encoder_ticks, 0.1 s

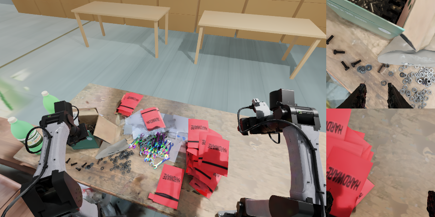R joints -13 76 99 -84 -7 -12, 274 -347 323, 50 2 -87, 1 -100 -1, 94. L joints 18 87 87 -68 0 -7, 323 420 222, 34 12 -93, 42 -91 4, 24. Camera -123 46 867, 70 -3 -71, -5 -100 0
1903,2913,3175,1092,1966,1915,94,2255,3039,3036,1273,2044,1963,24

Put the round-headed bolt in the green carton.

1903,2913,3175,1092,1966,1915,94,2257,2991,2864,1397,2077,2081,25
